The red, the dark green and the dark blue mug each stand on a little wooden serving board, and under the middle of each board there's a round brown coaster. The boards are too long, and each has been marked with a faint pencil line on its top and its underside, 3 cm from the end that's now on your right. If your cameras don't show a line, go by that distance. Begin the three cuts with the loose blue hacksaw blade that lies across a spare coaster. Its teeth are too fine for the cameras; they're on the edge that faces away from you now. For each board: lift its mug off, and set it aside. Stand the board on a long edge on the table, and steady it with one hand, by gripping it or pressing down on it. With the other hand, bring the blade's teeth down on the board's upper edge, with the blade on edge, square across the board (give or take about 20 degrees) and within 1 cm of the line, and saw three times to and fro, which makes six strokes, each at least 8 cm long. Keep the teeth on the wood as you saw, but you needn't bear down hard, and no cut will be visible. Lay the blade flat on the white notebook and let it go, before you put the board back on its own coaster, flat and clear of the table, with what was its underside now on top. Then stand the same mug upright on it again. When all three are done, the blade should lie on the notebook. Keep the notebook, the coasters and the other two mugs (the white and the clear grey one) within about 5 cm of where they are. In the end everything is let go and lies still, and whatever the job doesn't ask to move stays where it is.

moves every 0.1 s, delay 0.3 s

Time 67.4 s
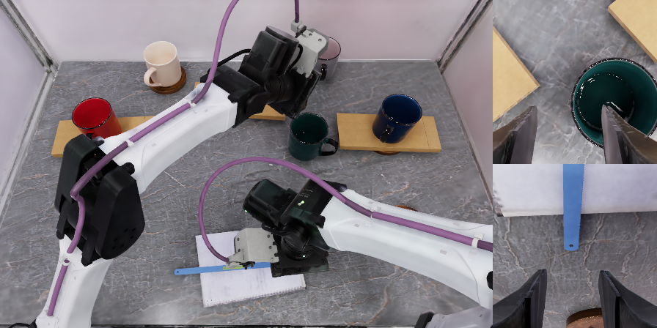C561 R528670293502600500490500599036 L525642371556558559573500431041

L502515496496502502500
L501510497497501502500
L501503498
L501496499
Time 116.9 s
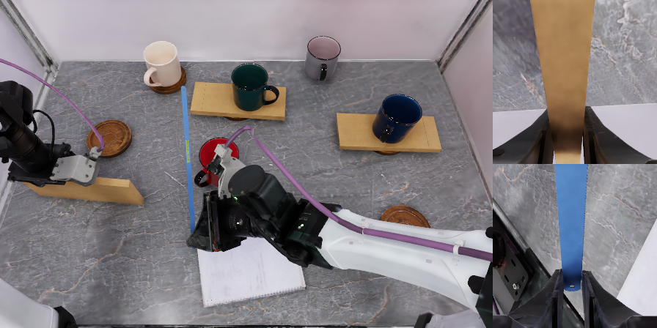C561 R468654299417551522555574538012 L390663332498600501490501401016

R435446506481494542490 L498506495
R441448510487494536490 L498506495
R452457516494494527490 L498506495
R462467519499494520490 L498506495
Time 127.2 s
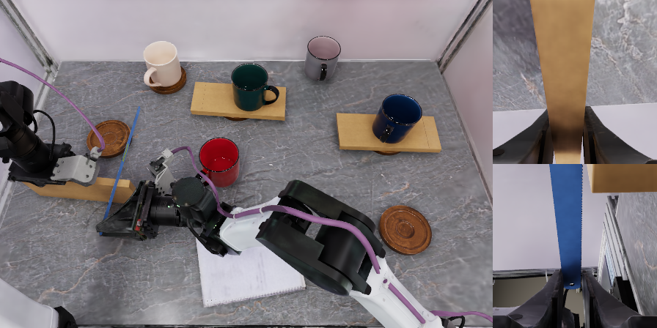C561 R427656307401504509504600501012 L390663332498600501490501401016

R494489496500505504490 L498506495
R493489485500506504490 L498506495
R492490469500505504490 L498506495
R491490456499503503490 L498506495
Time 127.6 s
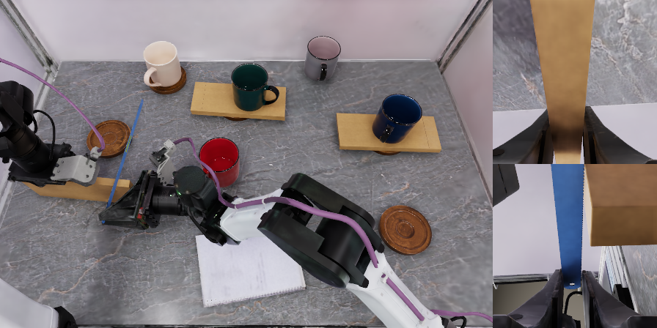C561 R427655311401504510504600500012 L390663332498600501490501401016

R491490451498501503490 L498506495
R491489453498501503490 L498506495
R495488467498501503490 L498506495
R498485480498500503490 L498506495
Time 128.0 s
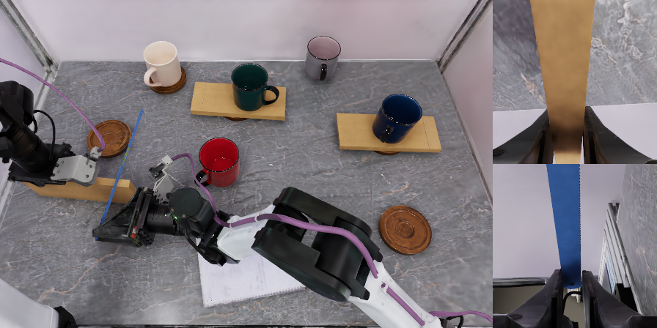C561 R425656300401503514504600501012 L390663332498600501490501401016

R502483499497500503490 L498506495
R505482511496500503490 L498506495
R507483528496500503490 L498506495
R509483541496499503490 L498506495
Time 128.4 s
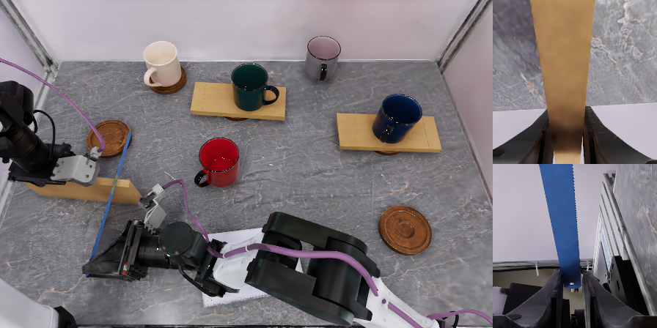C561 R423659287401505511505600502013 L390663332498600501490501401016

R510483555496499503490 L498506495
R510483567496502502490 L498506495
R509485570496503503490 L498506495
R508488566497503503490 L498506495
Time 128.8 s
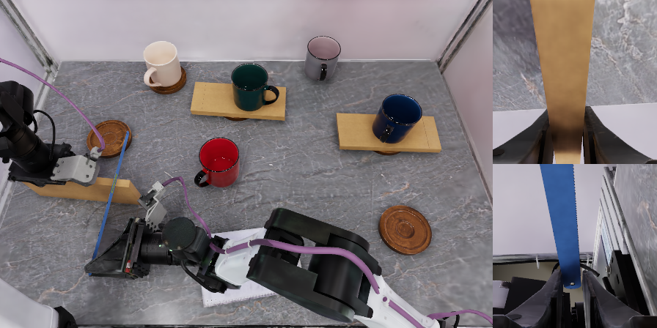C561 R424658289400505507505600502012 L390663332498600501490501401016

R504494549498503504490 L498506495
R501498537499503503490 L498506495
R500498524499503503490 L498506495
R500499520498503502490 L498506495
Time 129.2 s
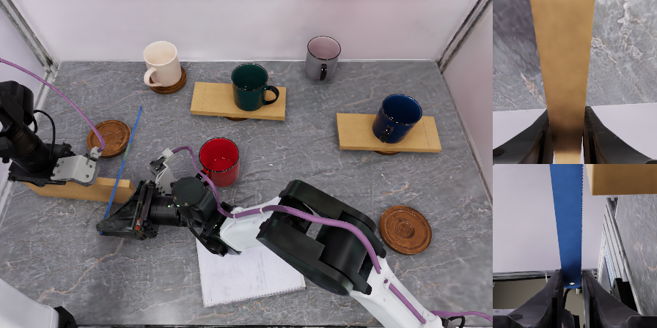C561 R427656307401504510504600501012 L390663332498600501490501401016

R502499518498503502490 L498506495
R502499518498503502490 L498506495
R502498518498503502490 L498506495
R502499518498503502490 L498506495
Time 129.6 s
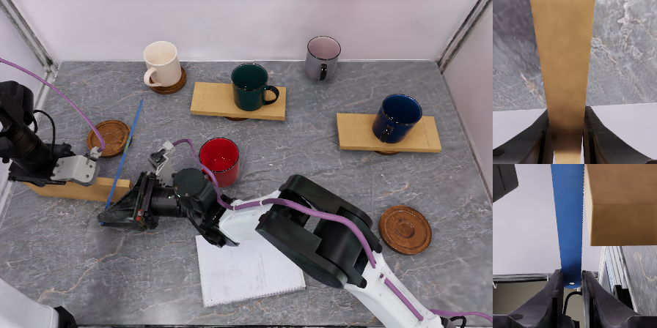C561 R426655310400503509503600501012 L390663332498600501490501401016

R502499516498503501490 L498506495
R503499513498503501490 L498506495
R503500510 L498506495
R502500510 L498506495
R502500509 L498506495
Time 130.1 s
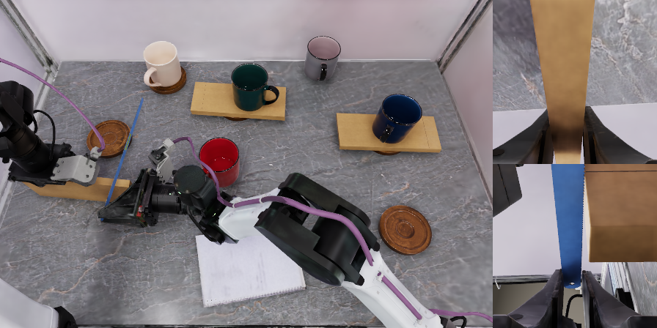C561 R426655312400502510502600500012 L390663332498600501490501401016

R502500508 L498506495
R501500505 L498506495
R500501502 L498506495
L498506495
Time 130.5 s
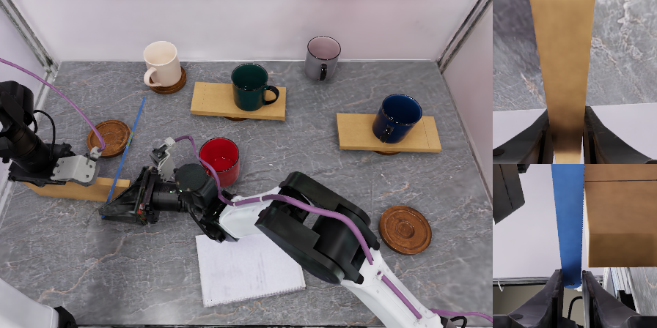C561 R426655313401501511501600499012 L390663332498600501490501401016

L498506495
R499485501503500503490 L498506495
R499470501507500507490 L498506495
R501456500509500509490 L498506495
R503442499511500512490 L498506495
R508435492511500512490 L498506495
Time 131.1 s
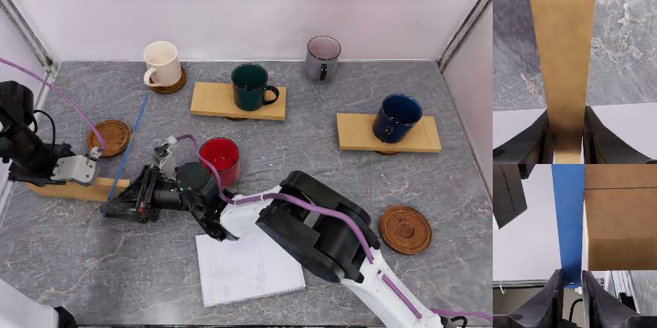C561 R427655314401501511501600499012 L390663332498600501490501401016

R512428484511500513490 L498506495
R519424470512499512490 L498506495
R522421459513499512490 L498506495
R528431454518499506490 L498506495
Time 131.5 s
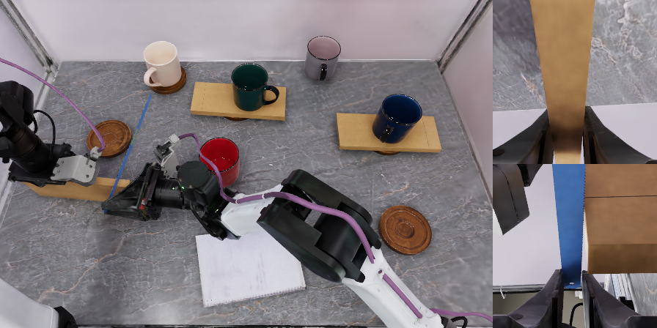C561 R428655316401502514502600498012 L390663332498600501490501401016

R531442450522499500490 L498506495
R538459456529498490490 L498506495
R545474466534498481490 L498506495
R553485477538496473490 L498506495
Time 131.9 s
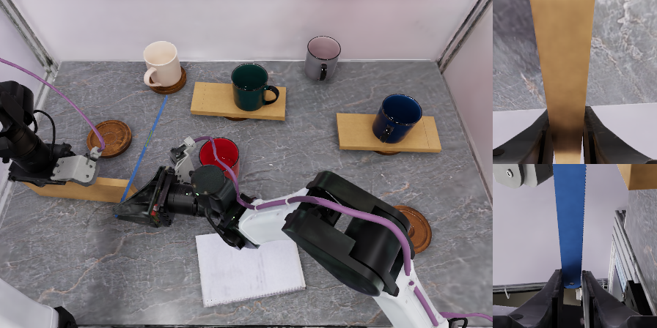C561 R437649310402506518506600499012 L390663332498600501490501401016

R559495483540494467490 L498506495
R563500486540490464490 L498506495
R566506488539487461490 L498506495
R567509489537482460490 L498506495
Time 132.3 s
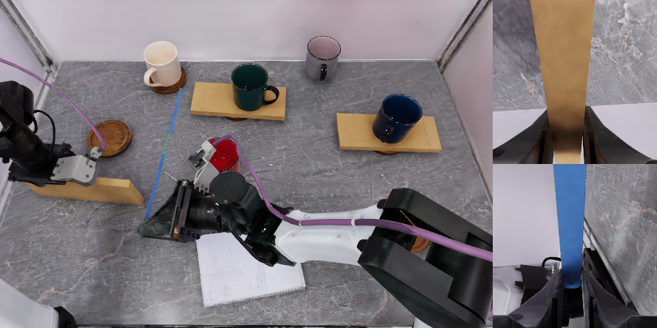C561 R451647301406525521529593520012 L390663332498600501490501401016

R567511488535478459490 L498506495
R566508489532473459490 L498506495
R562502492530469461490 L498506495
R558494496528464464490 L498506495
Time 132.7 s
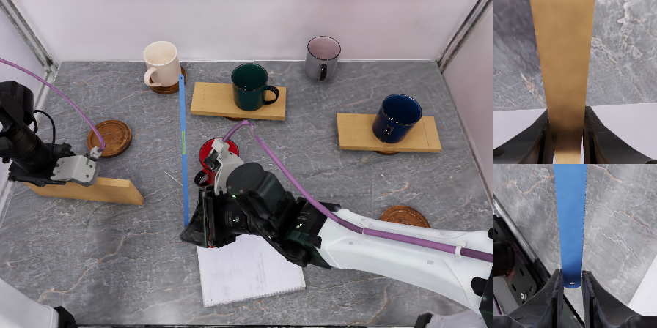C561 R471652300420554526559565548012 L390663332498600501490501401016

R556492498526461466490 L498506495
R555494499522457467490 L498506495
R554495499518455467490 L498506495
R551496501514452469490 L498506495
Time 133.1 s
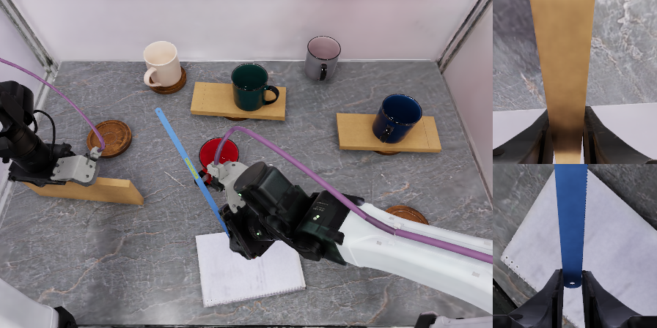C561 R492660298444580522563524574012 L390663332498600501490501401016

R549499502510451471490 L498506495
R541505504506455475490 L498506495
R535510505504459478490 L498506495
R520514506503467487490 L498506495
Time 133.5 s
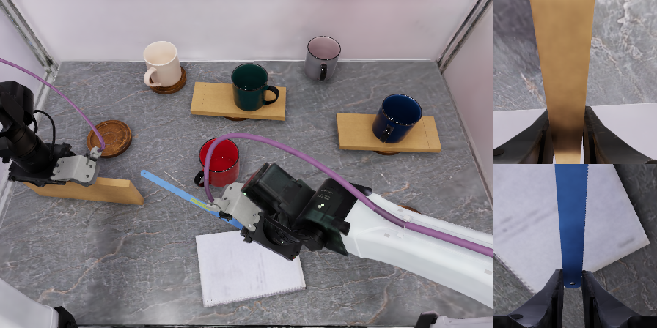C561 R511663297470594516535495594012 L390663332498600501490501401016

R510518506502475493490 L498506495
R501522504502484499490 L498506495
R493523504502490503490 L498506495
R493521499500493504490 L498506495
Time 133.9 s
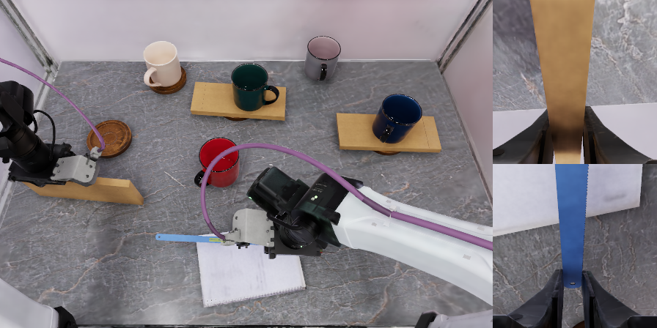C561 R524668298491599510501491600012 L390663332498600501490501401016

R497518494498495502490 L498506494
R503515488496496500490 L498506495
R507512485494496498490 L498506495
R502506489496496500490 L498506495
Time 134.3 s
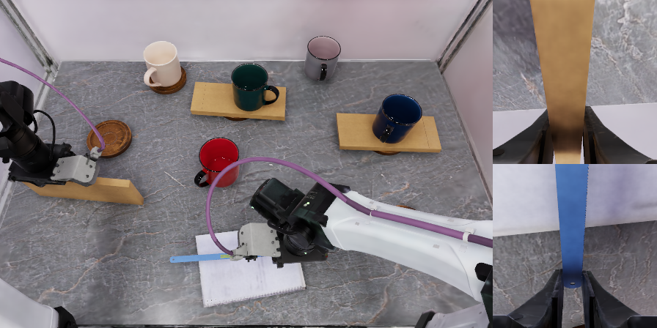C561 R529676297499600505493495600012 L390663332498600501490501401016

R497502493498496502490 L498506495
R494499496499496504490 L498506495
R494499496499496504490 L498506495
R494499496499497504490 L498506495
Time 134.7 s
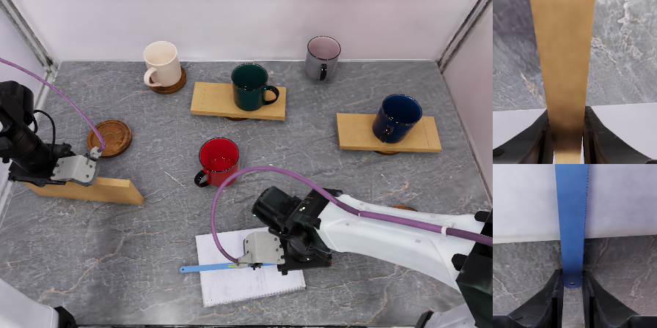C561 R532680294505600501493500600012 L390663332498600501490501401016

R494499496499496504490 L498506495
R495499496499497504490 L498506495
R495499497500497504490 L498506495
R495498499500498504490 L498506495
R495498500501498503490 L498506495
R494498501501499503490 L498506495
R494498501 L498506495
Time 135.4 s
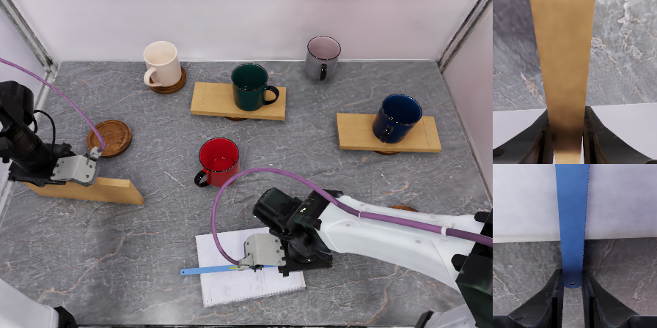C561 R533680294505600500491501600012 L390663332498600501490501401016

R496498501 L498506495
R497499501 L498506495
R498499501 L498506495
R498500501 L498506495
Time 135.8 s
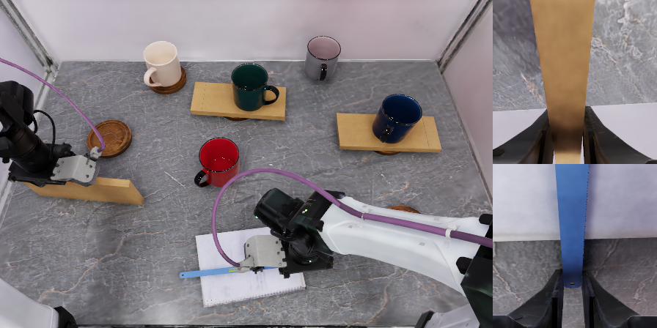C561 R532680293503600499490501599012 L390663332498600501490501401016

L498506495
R499500501 L498506495
L498506495
L498506495
R499500501500501500525 L498506495
R500500501500501500525 L498506495
R500500501500501500523 L498506495
L498506495
L498506495
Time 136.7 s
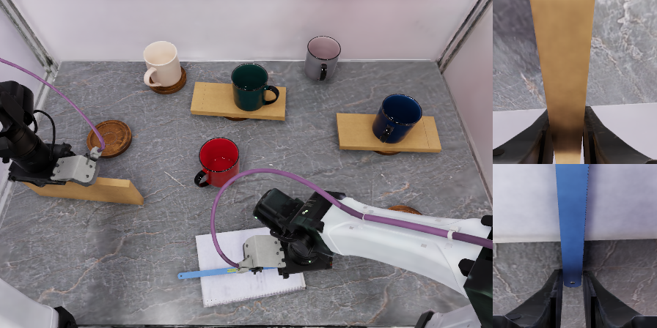C561 R532680293502600500489500599023 L390663332498600501490501401016

L498506495
L498506495
R502495498499501499500 L499502494
R505489496498501498500 L499497494499499500490
R501478496498501498500 L499484494505497499490
R495468497 L499471493511496499490
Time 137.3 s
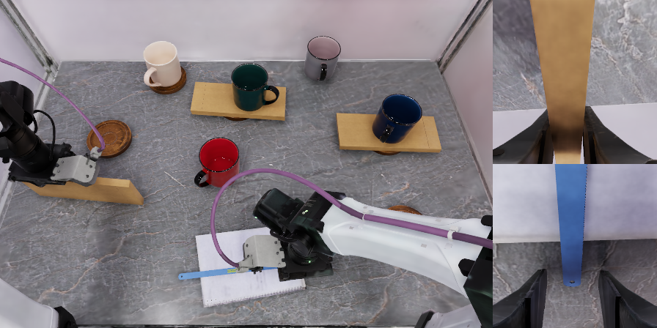C561 R532680293502600500490500599036 L390663332498600501490501401016

R488467500500500500500 L501459494520486498490
R485472500501499501500 L503448499528477497490
R492483497 L510451510532461494490
R498491496 L517461518532449490490
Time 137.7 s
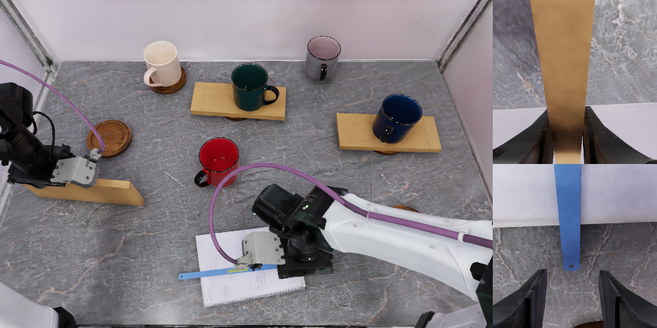C561 R530675294502600500491500600036 L391662330497600503491503400016

R502494497 L526473526531442484490
R501495497 L533480530531438480490
R500495498 L533478532532437476490
R500495499 L531473534535436473490
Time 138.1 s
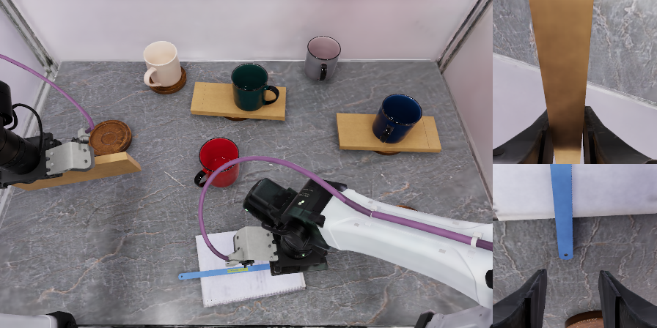C561 R527670294501600501490499600036 L393650330494596526525526407016

R499496499 L530468537537437468490
R499497499 L530465539539438465490
L531462541540441460490
L532459542541443457490
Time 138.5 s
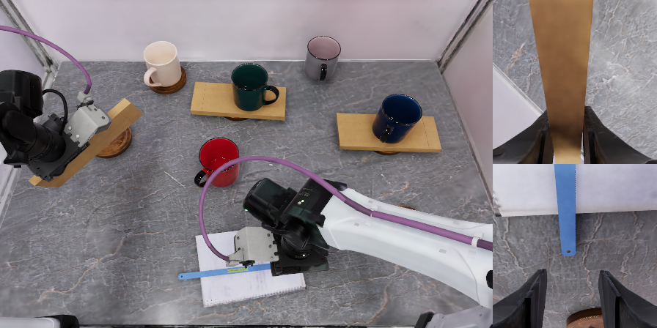C561 R528670294502600501491500600036 L404650335491591541574533441016

L533456544542446452490
L533451545543448449490
L532447548543452444490
L531442549544455441490
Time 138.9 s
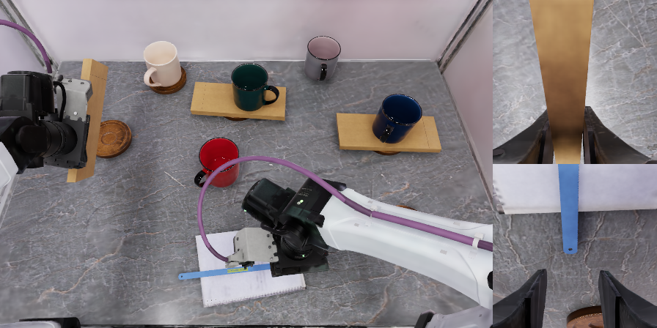C561 R528669293502600500490500599036 L414648341491581557599513497016

L524443554545460438490
L520443556546464436490
L511450559546468436490
L506454561546472436490
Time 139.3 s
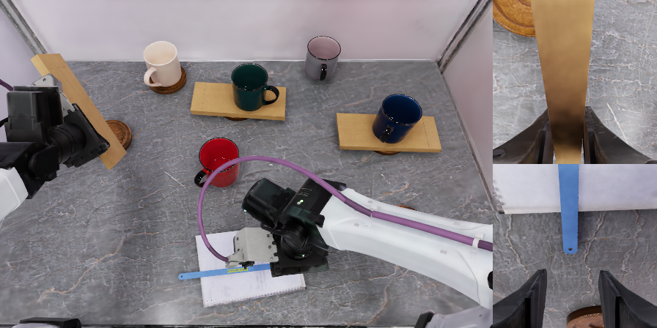C561 R528669293502600500490500599036 L423647347493568573585465540016

L500467558541478443490
L495476551537482450490
L495479541532487464490
L496480532529492477490
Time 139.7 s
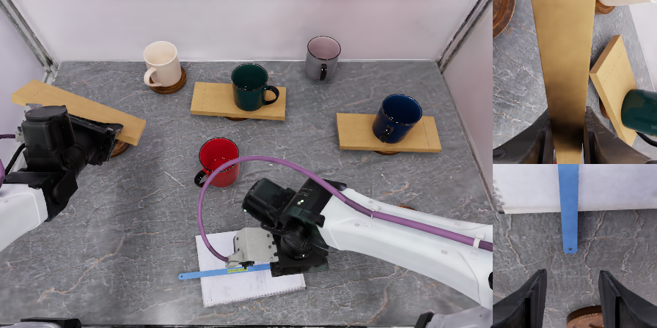C561 R527669293502600500490500599036 L427650358495550586536420548016

L497478525525496488490
L497481520522498495490
L496484515518499498490
L496488512516499499490
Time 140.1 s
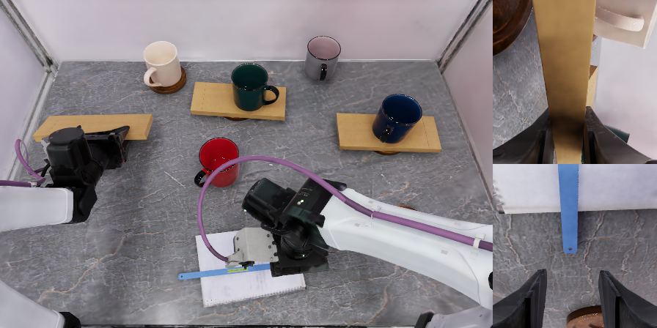C561 R527669293502600500490500599036 L426664364495544590500410544016

L496487510514499500514
L496493507511500500500
L496497504508500501508
L496498503507500501500
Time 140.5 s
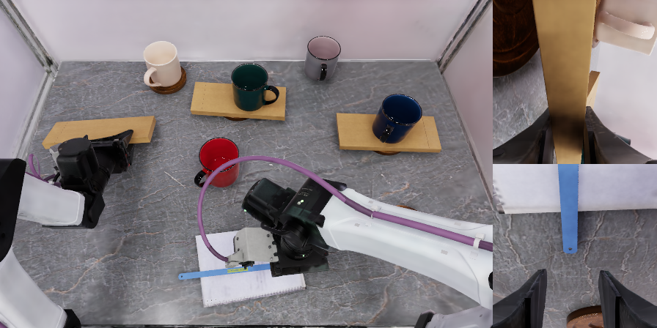C561 R527669293502600500490500599036 L426669366496539592497408539016

L497496504508500501504
L497495504508500501505
L497496504508500501508
L497497503508500501500
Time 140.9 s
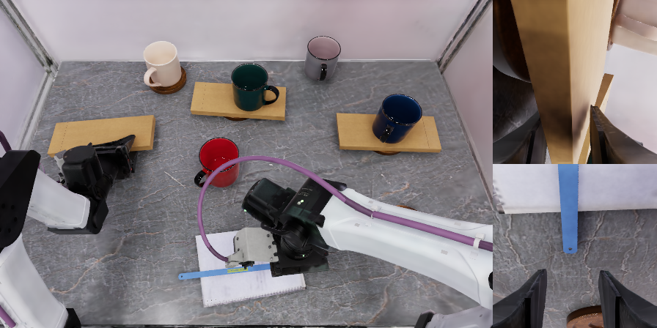C561 R527669293502600500490500599036 L426675364496541591496409541026

L497500501507500501500
L497505497505500501500
L497507490
L497510484500500501500
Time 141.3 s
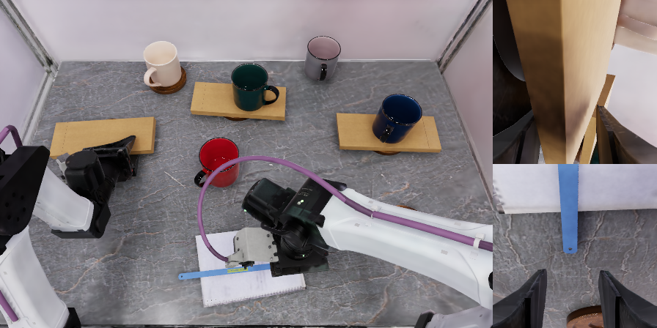C561 R527669293502600500490500599036 L426677365496537593496407537034

L497511475496500502500
L497511470493500502500
L498503469490500502500
L498493470488500502500
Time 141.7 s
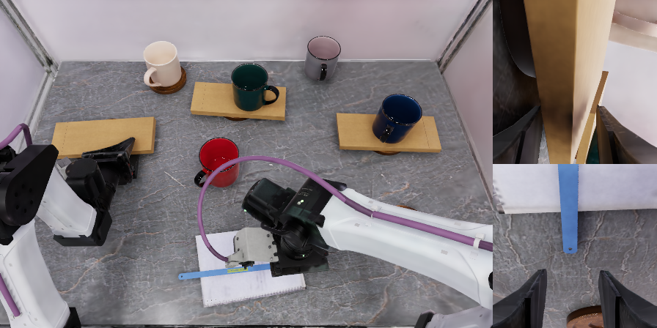C561 R527669293502600500490500599036 L426676362495533594496405532034

L498480478491500503500
L498465488496501503500
L498459499503501502500
L498462503505500502500
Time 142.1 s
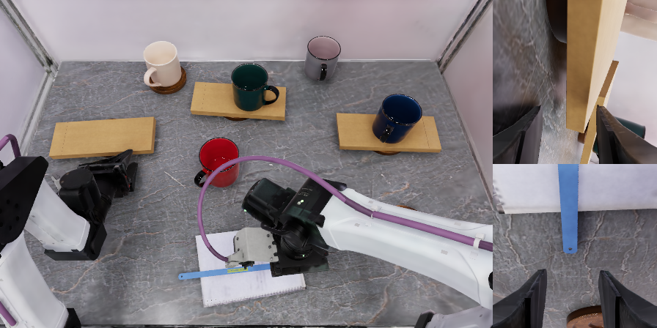C561 R527669293502600500490500599036 L426676353496540592495408539034

L499477503504500502500
L499486504503500502500
L499487505504500502500
L498485507505500502500
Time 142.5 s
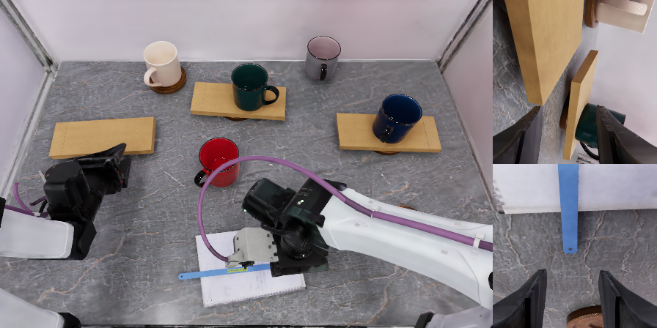C561 R527669293502600500490500599036 L426665351496539592495408539034

L498483507506500502500
L498482508507500502500
L499482508507500502500
L499484507506500502500
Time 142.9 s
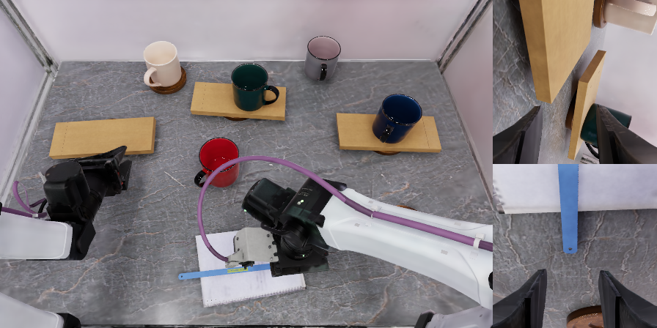C561 R527669293502600500490500599036 L426667351496542591495409542034

L499486507505500502500
L499489506504500501500
L499493504
L499498502
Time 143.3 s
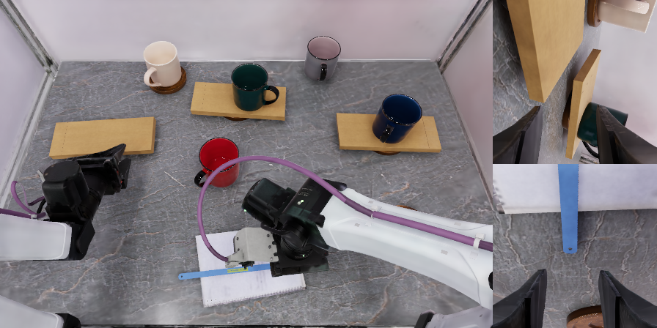C561 R527669293502600500490500599036 L426664351496540592496408540034

hold
hold
hold
L504507497495502504500
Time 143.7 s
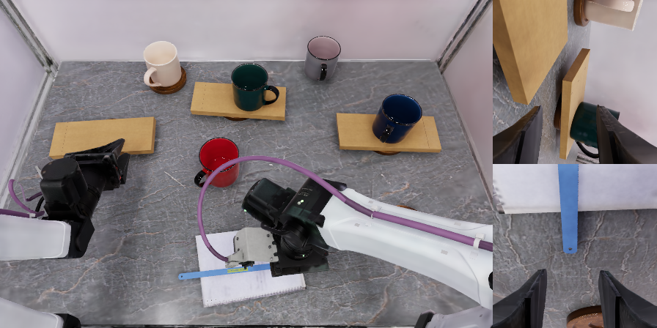C561 R527669293502600500490500599036 L426662353496537593497407537034

L507513493491504507500
L517513490486509514500
L526513487482513519500
L538507486480520526506
L543505484478524531506
L541507482477529535506
